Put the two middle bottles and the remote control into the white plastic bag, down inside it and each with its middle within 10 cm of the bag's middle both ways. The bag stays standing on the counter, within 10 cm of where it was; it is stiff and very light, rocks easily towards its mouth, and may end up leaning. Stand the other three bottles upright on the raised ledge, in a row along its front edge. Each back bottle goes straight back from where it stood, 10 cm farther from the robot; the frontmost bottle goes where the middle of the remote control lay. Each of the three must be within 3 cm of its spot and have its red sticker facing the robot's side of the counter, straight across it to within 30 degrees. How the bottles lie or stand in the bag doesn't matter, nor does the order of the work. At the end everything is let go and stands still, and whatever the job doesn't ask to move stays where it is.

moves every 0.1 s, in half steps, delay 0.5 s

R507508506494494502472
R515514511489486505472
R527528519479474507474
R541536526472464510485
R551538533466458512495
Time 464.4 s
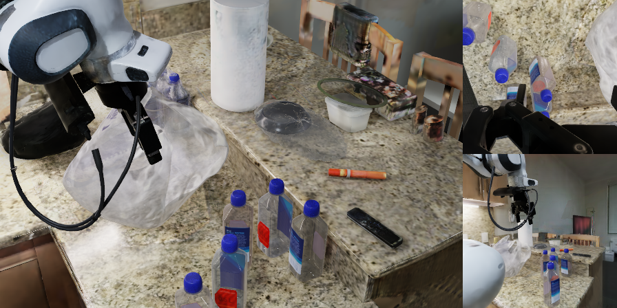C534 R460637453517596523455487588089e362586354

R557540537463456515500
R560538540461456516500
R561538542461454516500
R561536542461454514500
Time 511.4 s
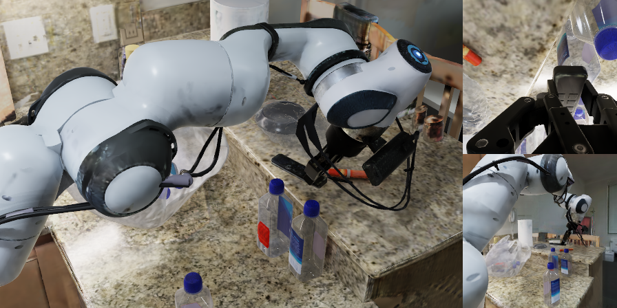C534 R534673483467588534432503427032e454597399

R414476547503504507490
R427476537502504506490
R424476541502504506490
R422476541502504506490
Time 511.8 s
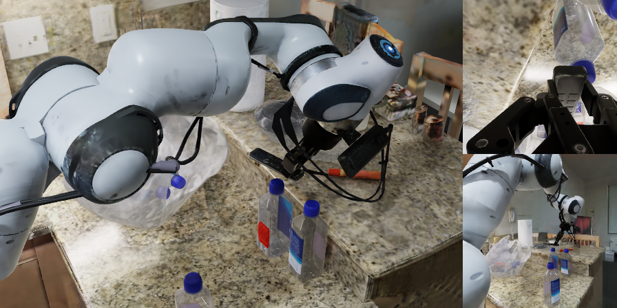C534 R524674489465588533435502424032e450593400

R414478547503502507490
R427476539502504506490
R426476542502504506490
R426476542502504506490
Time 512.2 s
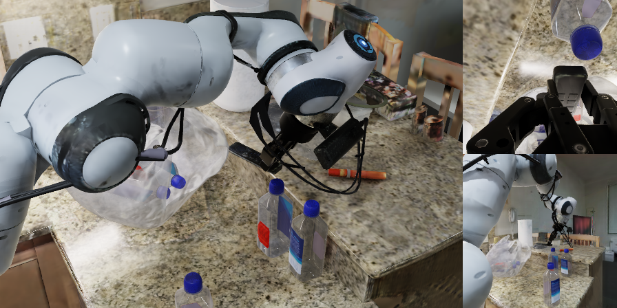C534 R513674495463587532437502423032e446591401

R426476542500504506490
R432476539500504506490
R451476529502506506490
R460476523502506506490
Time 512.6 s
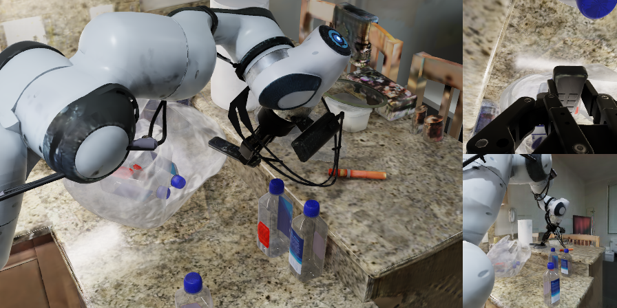C534 R502674502461587531439501421032e442589402

R467474518502506506490
R468474518502506506490
R471474519502508506490
R473474518502508506490
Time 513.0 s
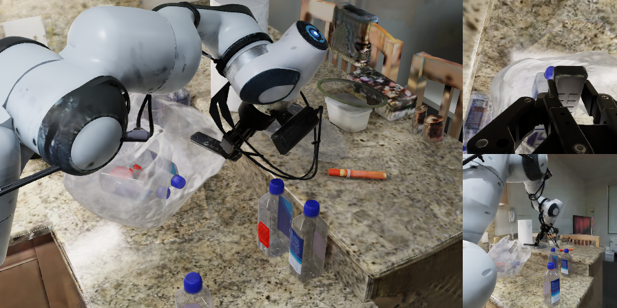C534 R493674508460586530441501419032e439587403

R473474518500508506490
R474474515500508504490
R475472517502508504490
R479472513502508504490
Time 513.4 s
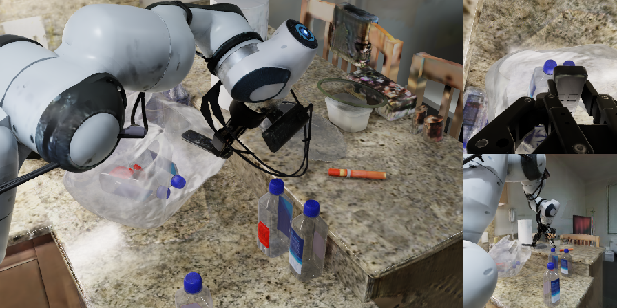C534 R489675510459586530442501418032e438587404

R485472511502508504490
R488472507502508506490
R492474506500508506490
R492474506500508506490
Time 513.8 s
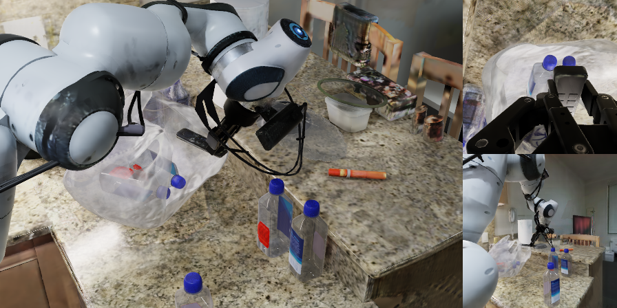C534 R486675512459586530443501418032e437587404

R492474506500508506490
R493476505502506504490
R496480500
R497488497
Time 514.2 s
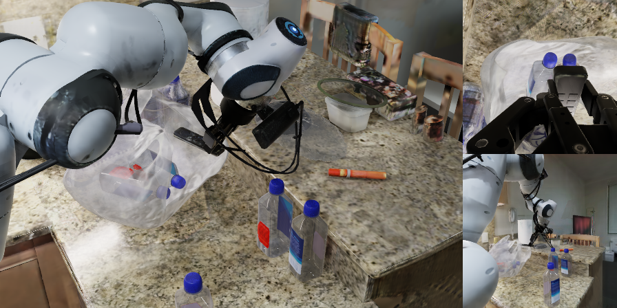C534 R484675513459586530443501418032e436586404

R496496495
R498502494
R500504496
R501504497
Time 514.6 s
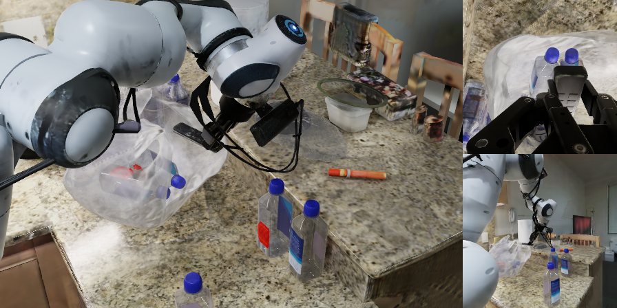C534 R484672514458585532440501420032e436586404

hold
hold
hold
hold
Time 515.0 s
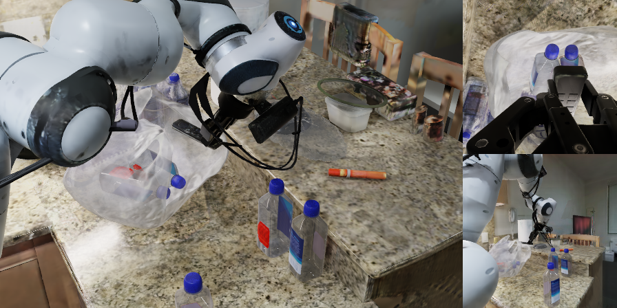C534 R483671514458585532440501420032e435586404

R485518511
R470536521501496502490
R453554533503496503490
R446568542505496502490
R442576548505494502490
R462558538504496500490
R464558539506496500490
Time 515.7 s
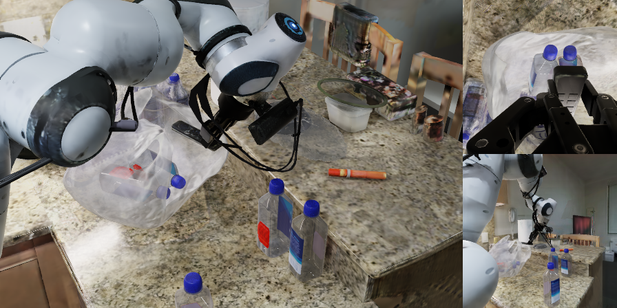C534 R482672513457585531440500420032e435586404

R463558541508496499490
R461560540509496501490
R451568544507494501490
R451568544506494500490
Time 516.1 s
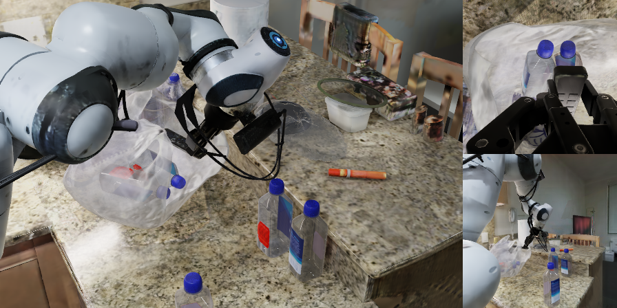C534 R474680517455584530441498419032e435586406

R461560540506496500490
R465552536506496498490
R472544531506498498490
R477538529507498497490
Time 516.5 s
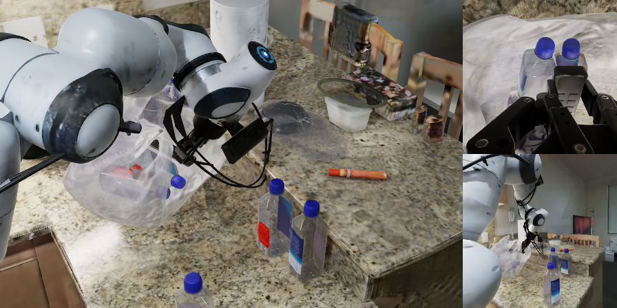C534 R467688521453583530442498418032e436588409

R481534527507498497490
R486528523506498498490
R488524522506498498490
R490520522506498498490
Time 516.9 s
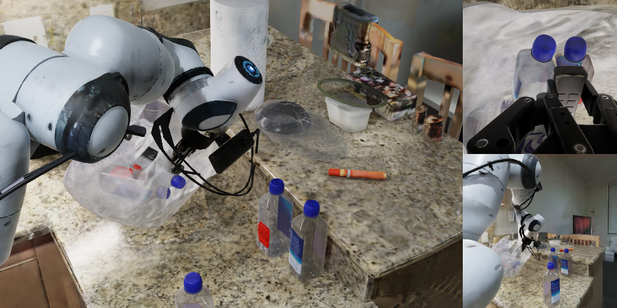C534 R460696525452583530444497417032e437590412

R490520522506498498490
R490520522506498498490
R488522522506498498490
R491518521506498500490
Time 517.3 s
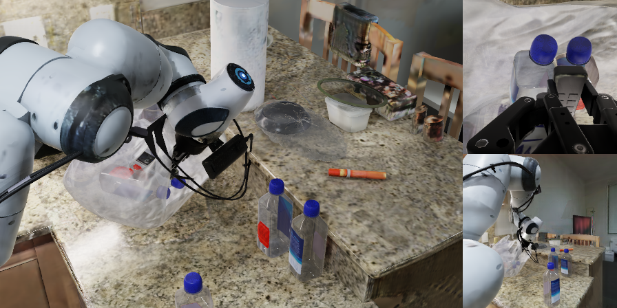C534 R457700526452583530444497417032e437591413

R495514519506498500519
R499510518506498498519
R501508517507498497519
R501506517507498497511
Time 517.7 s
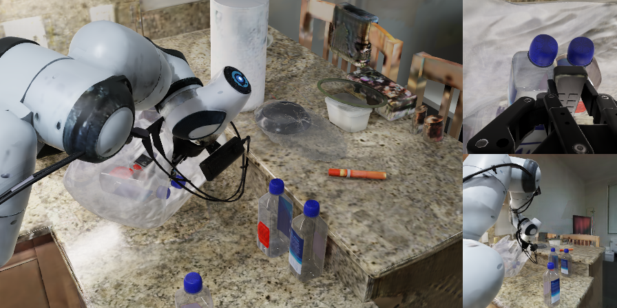C534 R455702527452583530444497417032e438592414

R500506515
R499506509
R502504504
hold
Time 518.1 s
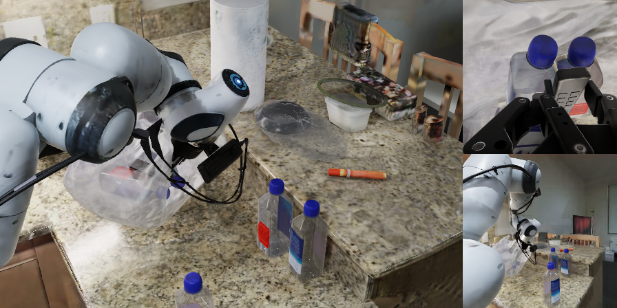C534 R454704528452582530444497417044e438593415

R503498501
R503496501
R503496501
hold
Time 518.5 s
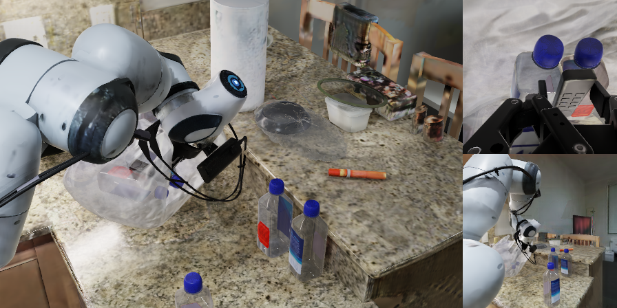C534 R454705530453582532445500417051e438593415

hold
hold
hold
hold
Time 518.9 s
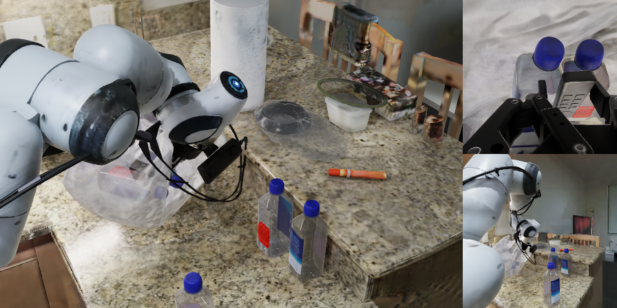C534 R454705530453582532445500417051e439593415

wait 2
R516484491497502499500
R532468482497504497500
R560440468493508494500
R583418450491512493500
R596398438485516489500
R599390430481520486500
R593388428476528484500
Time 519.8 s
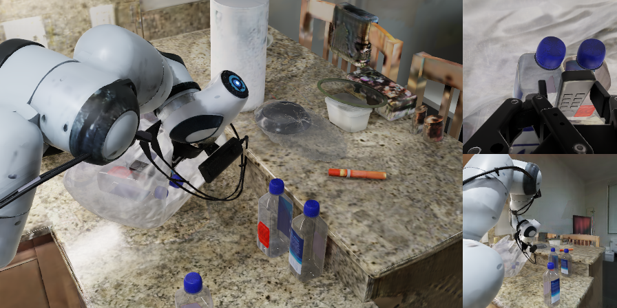C534 R455704530453582533444501417051e439593415

R587388429473532483500
R587402422471538482510
R589412417471542482510
R587440413471542484507
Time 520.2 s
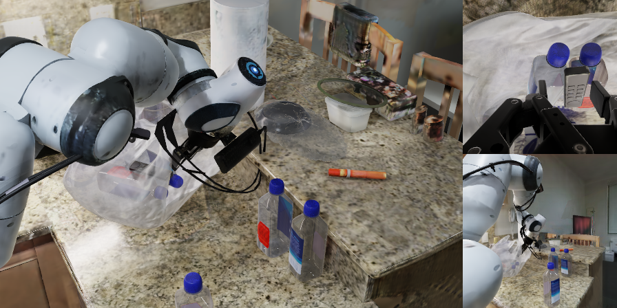C534 R467694527456583535440502420051e438590411

R583462413474540485500
R574478419477536486500
R573492420478534488500
R572500418478534488500
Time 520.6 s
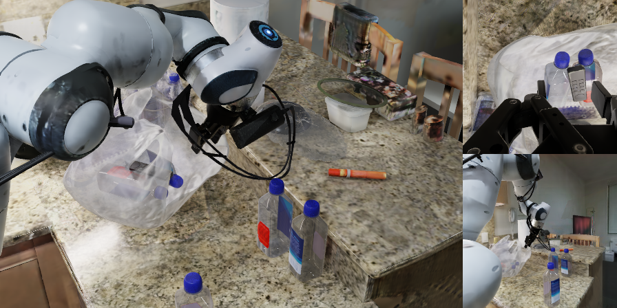C534 R481678519467589533429500430057e433585406

R573504415478534488500
R572506413477534486500
R567504418479532487500
R559502428481528486500
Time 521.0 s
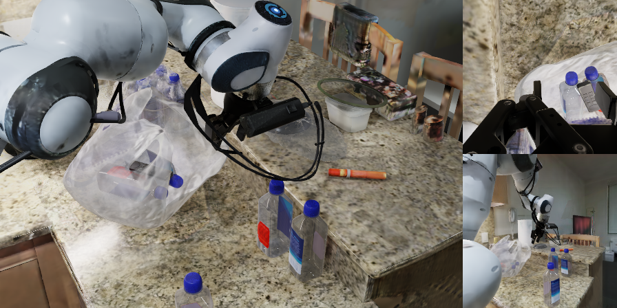C534 R494671509479593529417499444061e430583402

R550500438484526487500
R533498454489520489500
R529498460489518489500
R526498463491516489500
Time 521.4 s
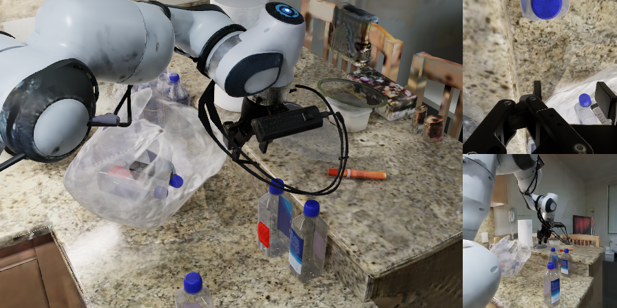C534 R505673499487596524410498457061e431583401

R526498463491514489500
R525498466492514490500
R520498465492512490500
R521498467492512490500
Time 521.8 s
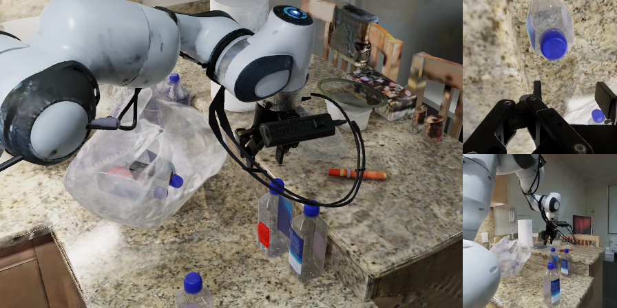C534 R512674493491598520406499465061e432583400

R519498468492512490500
R520498470492512490500
R515498474492510492500
R512498478494508492500
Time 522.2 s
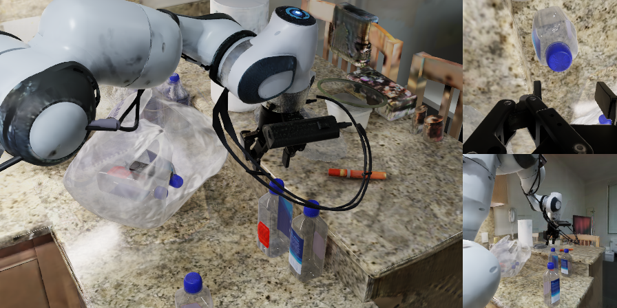C534 R515674490494598518405499469061e432583400

R509496481495508493500
R507496482495506493500
R507496482495506493500
R506496484495506493500
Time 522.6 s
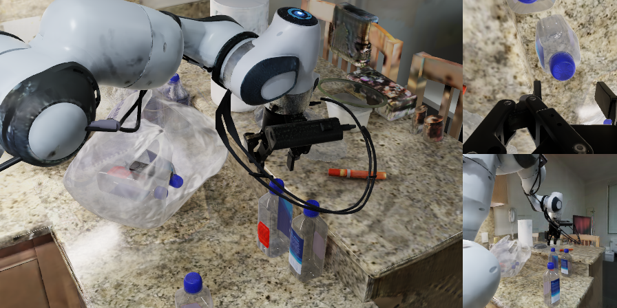C534 R517674488495599516404500472061e432583400

R505496485495506493500
R500498489496504495500
R497498493
R495500498
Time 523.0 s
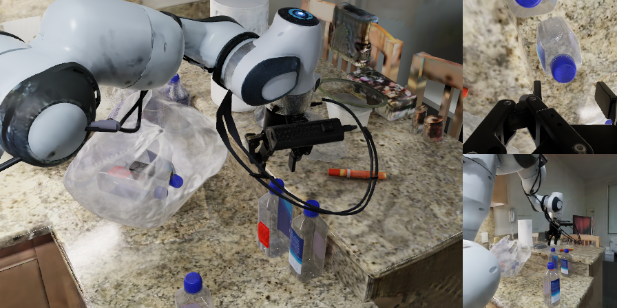C534 R518674487496599516404500473061e432583400

hold
hold
hold
hold
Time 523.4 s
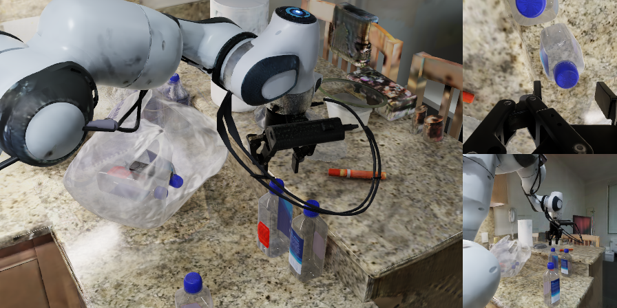C534 R519674485499599514403502475061e431582399

hold
hold
R503510501
R502520504
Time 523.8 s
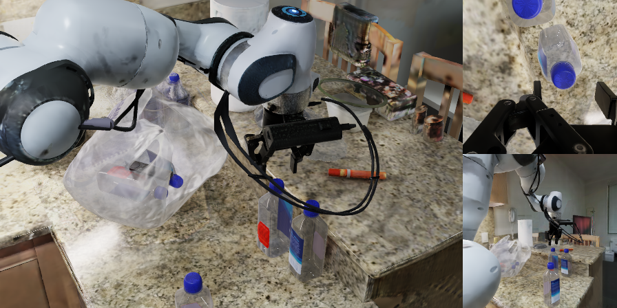C534 R518674485499599514403502476061e431582399

R502532504
R502538506
R503540507
R505536507
R505526507
R505524507
R506522508
